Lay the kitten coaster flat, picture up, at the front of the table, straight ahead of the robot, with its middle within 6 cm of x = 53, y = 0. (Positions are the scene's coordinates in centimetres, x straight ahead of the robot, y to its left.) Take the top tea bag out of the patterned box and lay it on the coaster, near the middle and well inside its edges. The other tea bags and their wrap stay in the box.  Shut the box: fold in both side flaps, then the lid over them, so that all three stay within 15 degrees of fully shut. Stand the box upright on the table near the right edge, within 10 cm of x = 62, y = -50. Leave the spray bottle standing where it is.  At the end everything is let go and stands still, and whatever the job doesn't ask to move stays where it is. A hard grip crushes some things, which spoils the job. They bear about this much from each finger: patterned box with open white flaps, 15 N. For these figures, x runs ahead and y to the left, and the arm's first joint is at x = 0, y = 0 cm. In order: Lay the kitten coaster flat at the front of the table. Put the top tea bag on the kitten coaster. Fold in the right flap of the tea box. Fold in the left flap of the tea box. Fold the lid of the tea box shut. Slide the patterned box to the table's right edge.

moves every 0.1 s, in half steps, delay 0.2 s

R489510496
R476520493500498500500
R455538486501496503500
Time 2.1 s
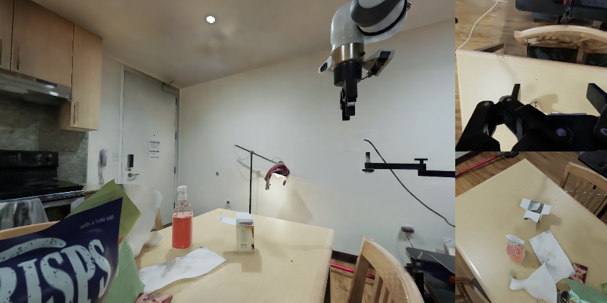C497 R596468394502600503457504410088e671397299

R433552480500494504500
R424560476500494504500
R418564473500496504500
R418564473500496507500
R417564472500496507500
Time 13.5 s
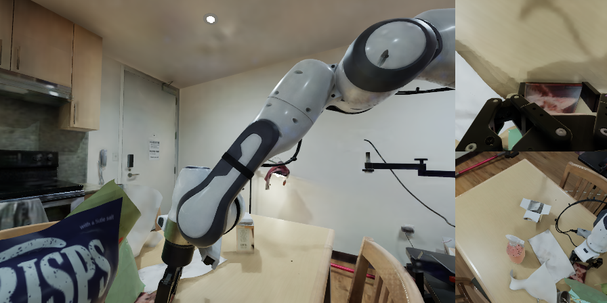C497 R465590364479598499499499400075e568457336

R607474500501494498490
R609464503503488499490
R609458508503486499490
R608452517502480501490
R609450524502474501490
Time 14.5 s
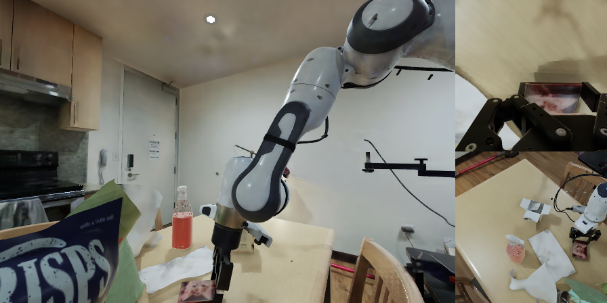C497 R497583371481598494522498402075e582437349

R592486525503460502490
R580488521502464504490
R586488527502464504490
R590488529502462504490
R581488524502466504490
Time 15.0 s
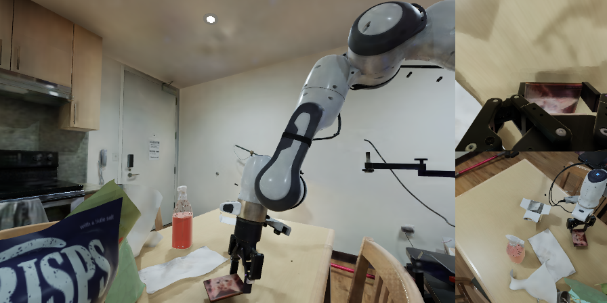C497 R511583377483598489545498411075e592433359

R586488527503464502490
R585490524503464502490
R578490520502466501490
R572496516501472498490
R560500512501478498490
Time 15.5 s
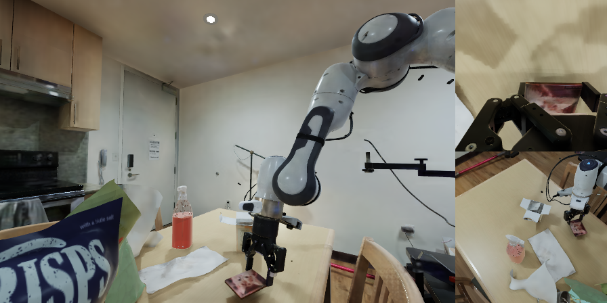C497 R525584383484598486564500423075e602432367

R551502509501482498490
R536500502501488498490
R528504500501492498490
R522508499
R519512499
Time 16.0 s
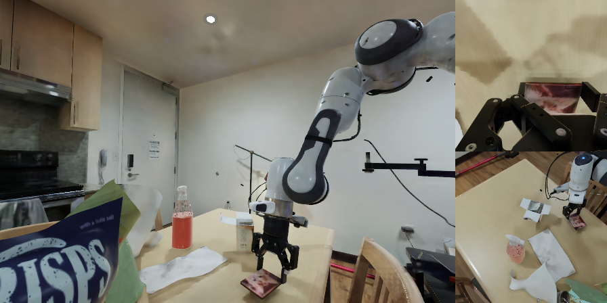C497 R533585386485598484572500431075e607432370

R518516501
R517518503
R519520504
R518520506
R514516508
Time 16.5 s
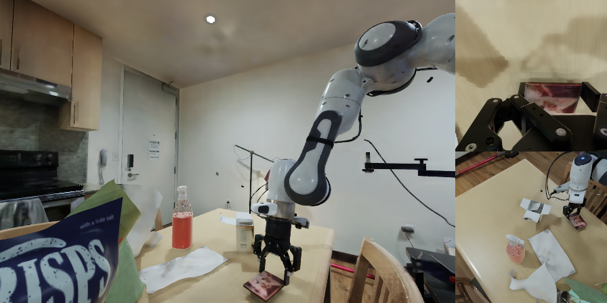C497 R534586386486598484573499432075e607432371

R509512508
R507510508
R505508507
R505508507
R503506506
R501504503
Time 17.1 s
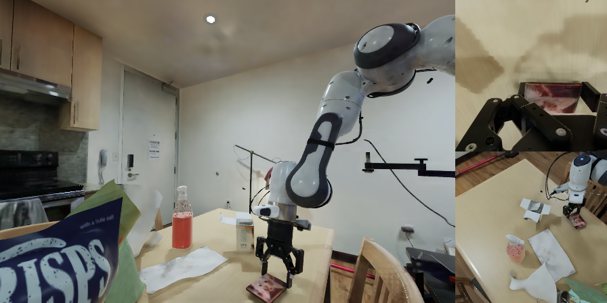C497 R536588386487598484573498432075e607433372

R500502500
hold
hold
hold
hold
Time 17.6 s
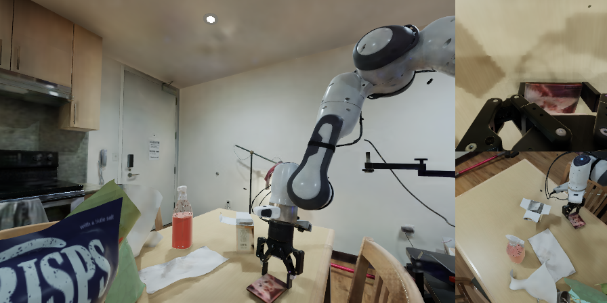C497 R536589387486598484573500432075e607434372

hold
hold
hold
hold
R502498501500502500514
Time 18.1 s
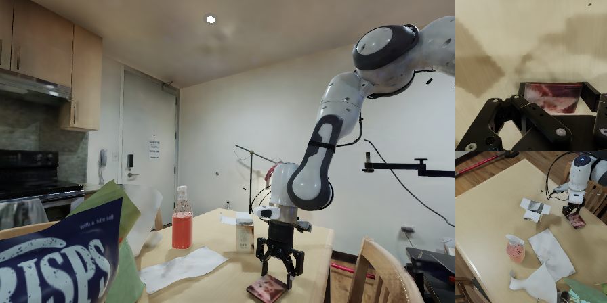C497 R536589386486598485573500432075e607434372

R500496500500502500513
R500496500500502500513
R500498500500502500507
hold
hold
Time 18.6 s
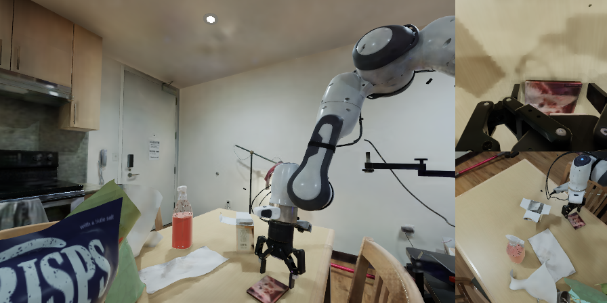C497 R536589387486598485573500432088e607434372

hold
hold
hold
hold
hold
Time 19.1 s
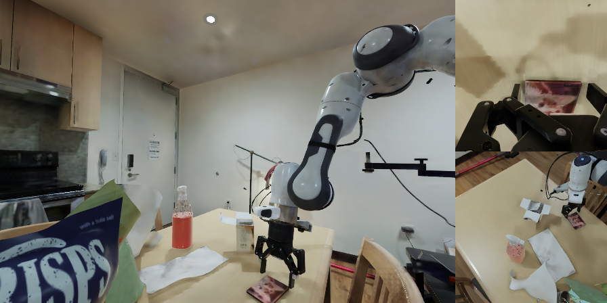C497 R536589387486598485573500431088e607432371

R500486500
R500472500
R499438506504506500500
R497410510507510500500
R493382517513522501500
R492366525519532499500
R492362530525540501460
R492366534529542498460
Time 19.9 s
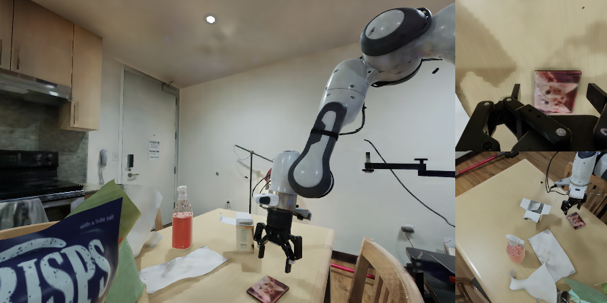C497 R534575391484598493566505425088e608423364

R492376534531544499460
R490384538530546501460
R486408548531546502461
R484430560531546502470
R479464576531544499480
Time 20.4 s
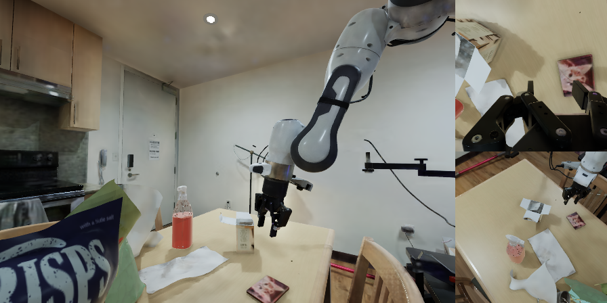C497 R531551399485597517543522412046e606410345

R472490588529542498489
R473508579523530497500
R468520588524530495500
R467528592525530493500
R469528586523526492500
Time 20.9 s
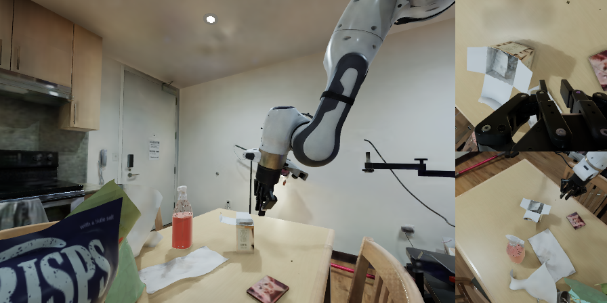C497 R527543410488593535518537409025e600409335

R469532581521522491500
R473534574519520490500
R478534570518518489500
R480532562516514488500
R483530553513512489500
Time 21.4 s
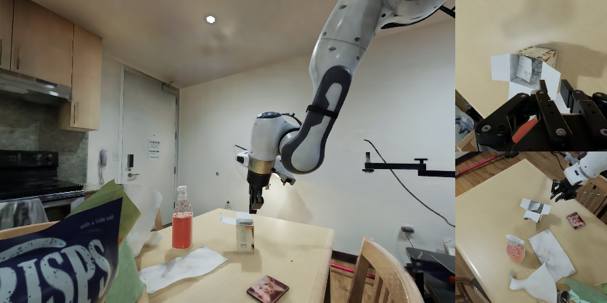C497 R523545421494588546502546411025e591415333

R488528544511508488500
R491526539510506490500
R493526535510506490500
R493528535509506489500
R493528535509506489500
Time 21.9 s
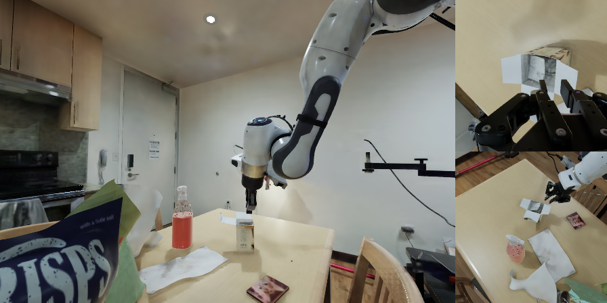C497 R520546427497586551497551414025e586420332

R494528531509506489500
R497526526506504490500
R500524521506502490500
R500522516504500489500
R503522515504500489500
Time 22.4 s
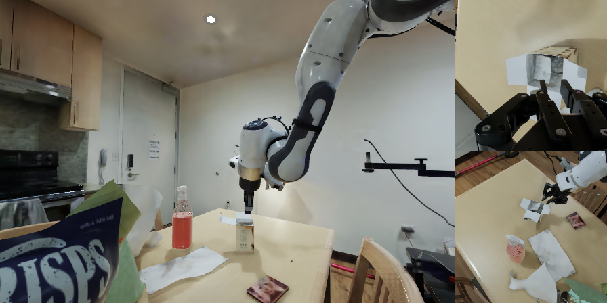C497 R519547429499585553494553415025e583422332

R501522514503500490500
R500520512503498490500
R499514509501498494500
R499508506
hold
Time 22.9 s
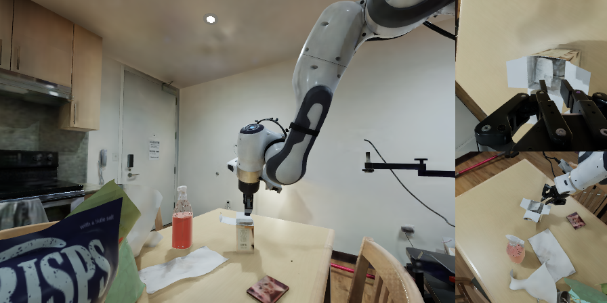C497 R520550431503584554496554416025e582425332

hold
R503496499
R504498498
R504498498
R504498498
R502498497
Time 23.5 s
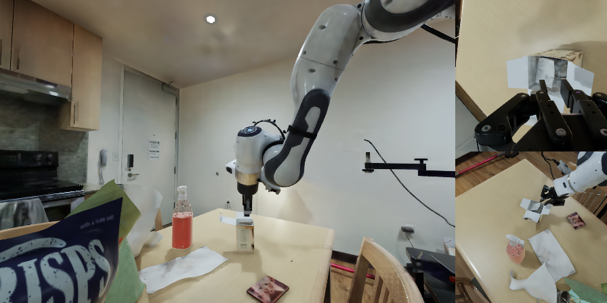C497 R519550432503584555497555417025e581426332

R501498494
R499496495
R499496495
R500496496
R504498498
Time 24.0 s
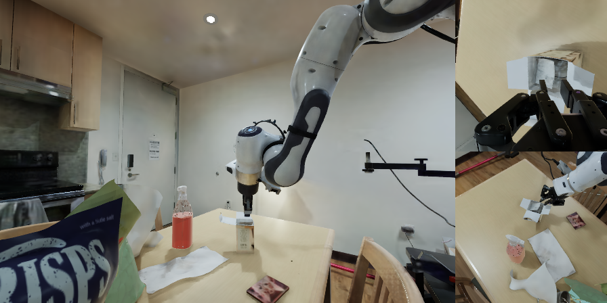C497 R519550432503584554496554416025e581426333

R505500499
R506502497
R505502496
R502502497
hold
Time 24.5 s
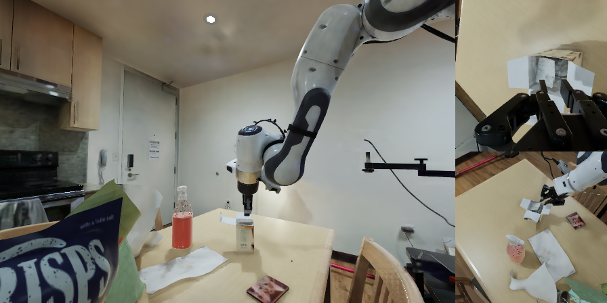C497 R520550432503584554497554416025e581425333

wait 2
R500506504
R499514509
R500530516502496501500
R498544524
R495552532502494501500
R492556534
R487554539
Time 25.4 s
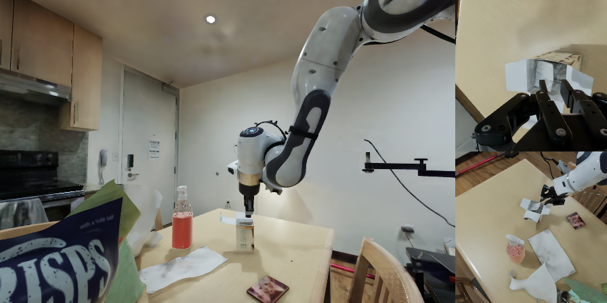C497 R521553432503584553497554416025e581427334

R481548540
R478538534
R478532534508498502500
R478528534511498502500
R480524530511498502500
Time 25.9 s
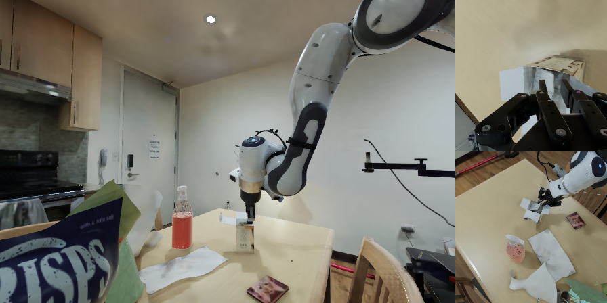C497 R522559436503585553499553415025e579431337

R481514533520498502500
R482504536529498503500
R482502531530500504500
R479502525529500503500
R478504517521500503500
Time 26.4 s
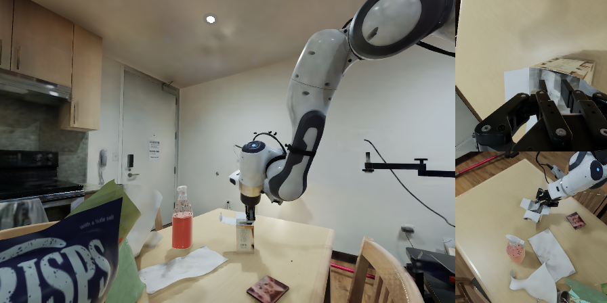C497 R522560439503580560500560420025e576435335

R481502517516500505500
R482500515511500504500
R484500516509498505500
R482500515509498505500
R481500512507498504500
